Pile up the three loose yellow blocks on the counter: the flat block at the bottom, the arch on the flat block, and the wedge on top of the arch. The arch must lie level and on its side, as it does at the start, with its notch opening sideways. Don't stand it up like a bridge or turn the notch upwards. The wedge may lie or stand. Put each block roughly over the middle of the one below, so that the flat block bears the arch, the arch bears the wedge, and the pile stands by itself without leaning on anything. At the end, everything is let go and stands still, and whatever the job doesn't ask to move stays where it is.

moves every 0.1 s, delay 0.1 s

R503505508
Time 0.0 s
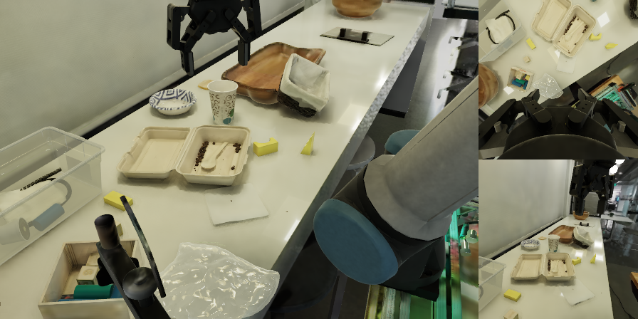C534 R495558398501600499589500545085

R507511517500498500500
R514521532500491500490
R518527541500485500490
R523535551500475500484
R525538556499469500492
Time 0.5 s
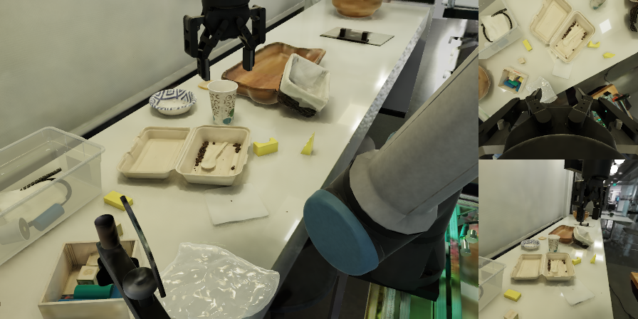C534 R500566412500600500581500558074

R526541559499463499485
R526540559499463499492
R526541558500463500485
R527541558499464500493
R526542557499464500494
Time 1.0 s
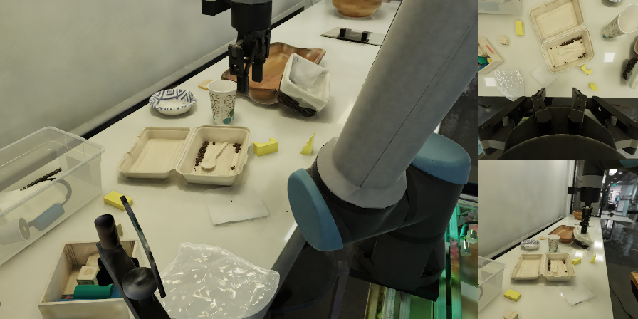C534 R512583440500600500537500593052

R526542557499464499500
R525544555500464500500
R524547554499464500500
R522551548499465500500
R520554544499466500500
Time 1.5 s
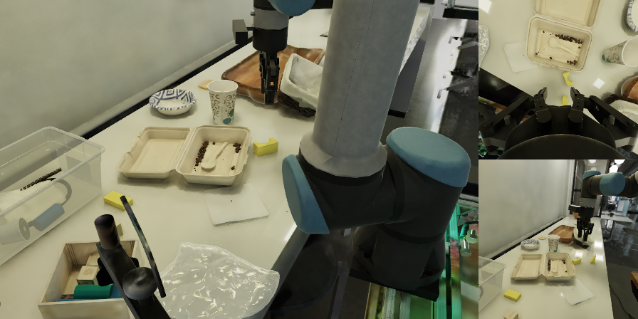C534 R522602465500600500481500598052

R515552531500474500500
R511549522499482500500
R505539509499491500500
R503532504499495500500
R501518499
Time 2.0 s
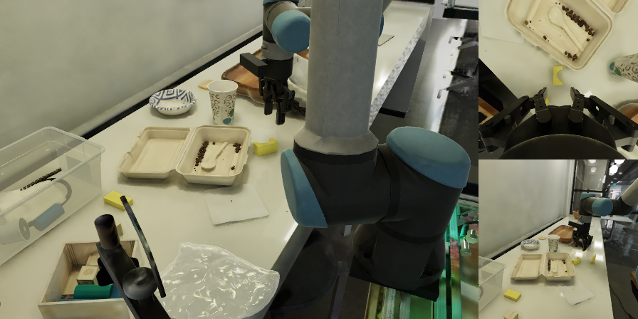C534 R527620475500600500456500590052

R501510498
R501503497
R501502497
R501502497
R500502498
R500501498
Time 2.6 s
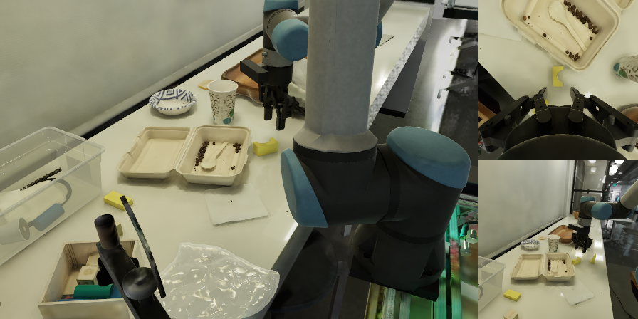C534 R527623475500600500455500589052

hold
hold
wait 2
R500508500
R500517500
R500526499500501500500
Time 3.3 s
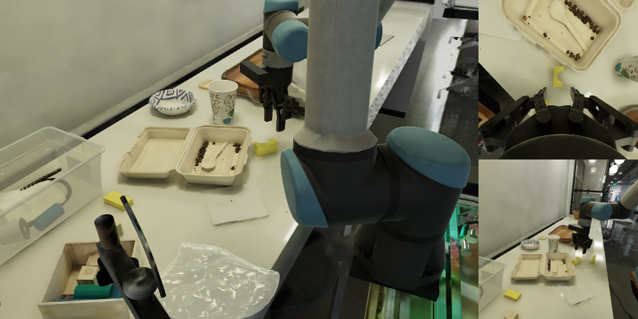C534 R527625475500600500455500589052

R500527499
R500525499
R500522500
R500517500
R500513500
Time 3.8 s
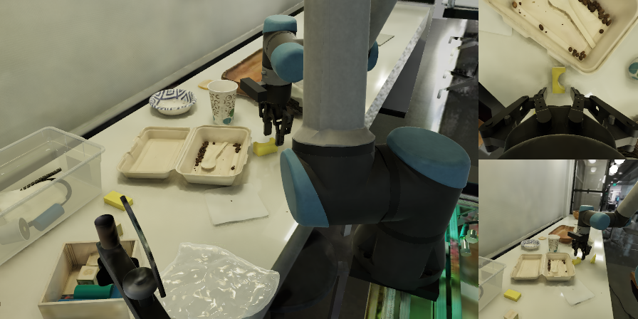C534 R527636475500600500456500590052

R500507499500500500492
R500504499500500500492
R500501499500500500460
R500500500500500500460
R500500500500500500460
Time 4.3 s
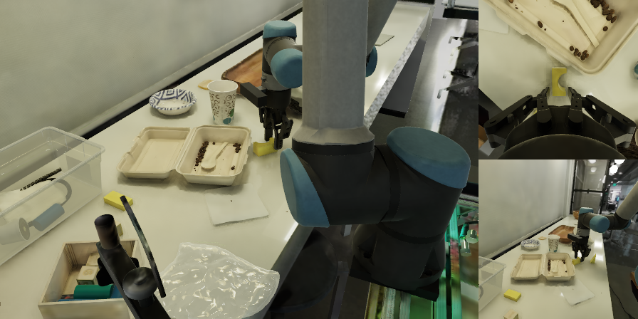C534 R527638474500600500456500590028

R500500500500500500472
R500500500500500500472
R500500500500500500472
R503489500
R506479499
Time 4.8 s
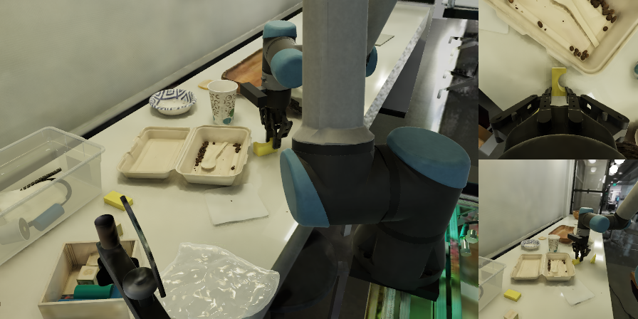C534 R527638474500600500456500590028

R504462498
R499453497
R478459486500503500490
R461472476501505500490
R442488464501513500490
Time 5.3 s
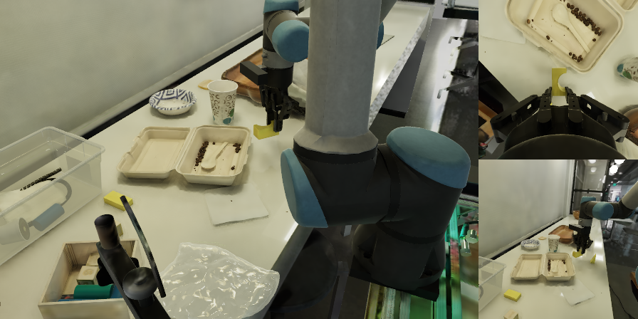C534 R524623471500600499457501590028

R438493460501520500490
R433497456500526500490
R434498457500527500490
R433498457500527500490
R434499457500527500490
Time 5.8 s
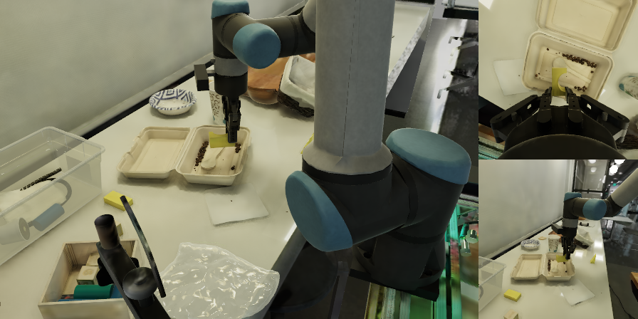C534 R493621451500600500493500600028

R434499457500527500490
R434499457500527500490
R433500457500527500490
R433501457500527500490
R440503461500522500490
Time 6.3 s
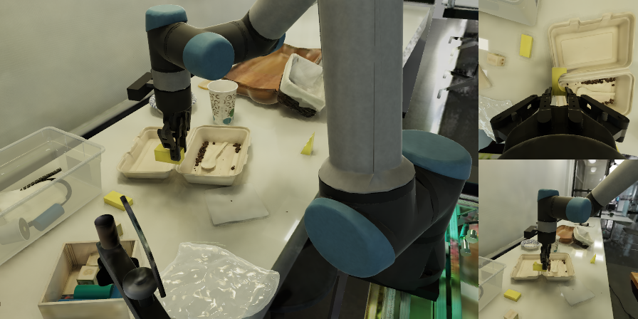C534 R467620433500600500531500595028

R447504465500518500490
R461506475500509500490
R470508481500505500490
R485506491
R493503496
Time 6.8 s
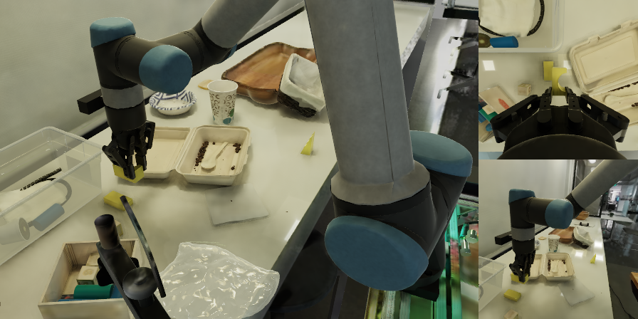C534 R448623420500600500549500587028

hold
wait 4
R493502495
R488505491
R485511488500501500490
R487515490
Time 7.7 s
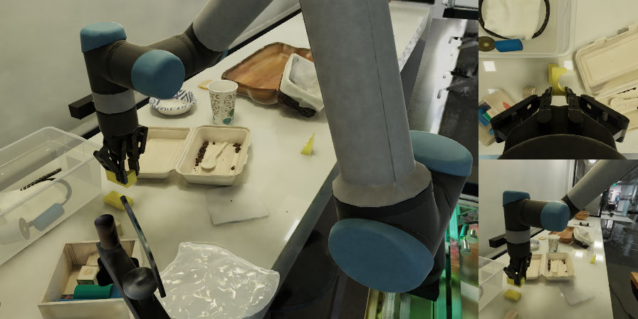C534 R444624418500600500550500587028

R491517493
R494517496
R498515499
R500514499
R501511499
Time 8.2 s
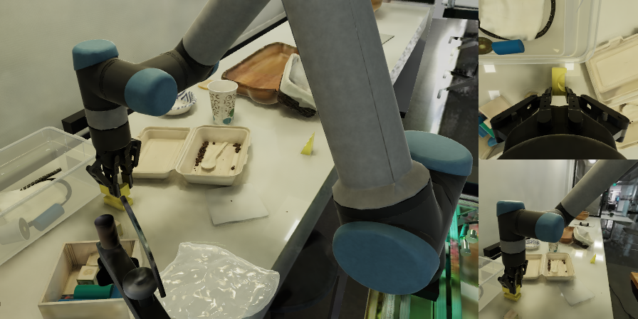C534 R441631416499600500550500586028

R502509499
R502506499
R502503499
R501502499500501499520
R502502499500501499520
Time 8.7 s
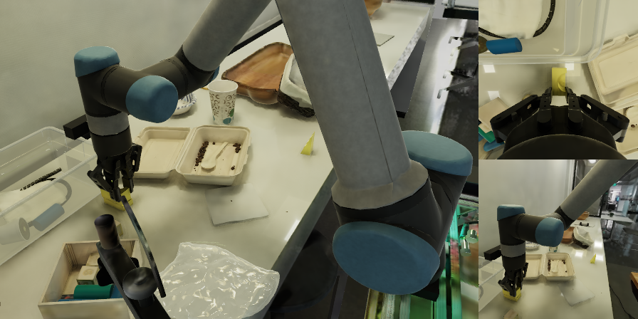C534 R441634416499600500550500586028

R501501499500500499520
R502501500500500500513
hold
hold
hold
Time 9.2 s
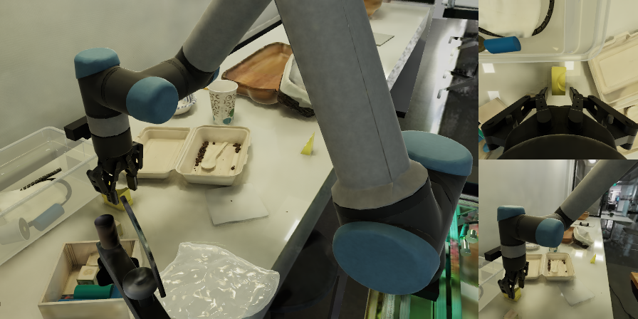C534 R441634415500600500551500586048

hold
R500488500
R500477500
R514466508
R529465516
R551474527
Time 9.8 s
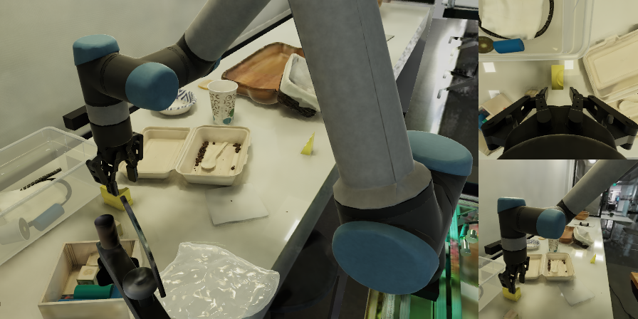C534 R444627417500600500551500586048

R562485532500499500500
R570495535
R570496536500498500500
R570498536
R570498536500498501500
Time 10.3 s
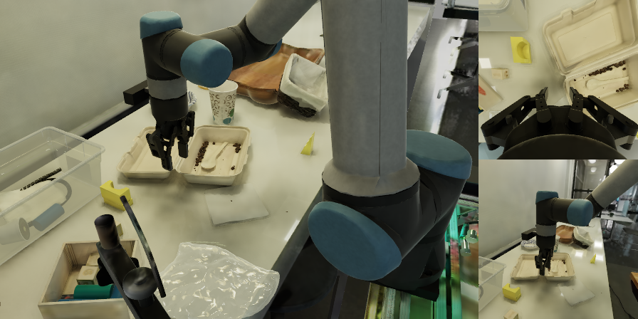C534 R472622431501600499550500587048

R571499536500498501500
R571499536
R570499536501498500500
R570498536
R570498535501498500500
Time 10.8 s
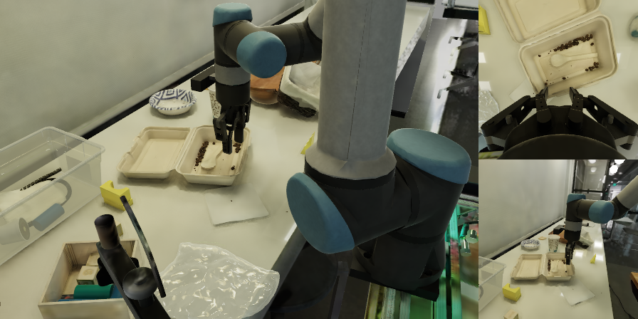C534 R503622447500600499547501588048

R571499536
R571500535500498500500
R571499535
R563499531
R557499529500499500500
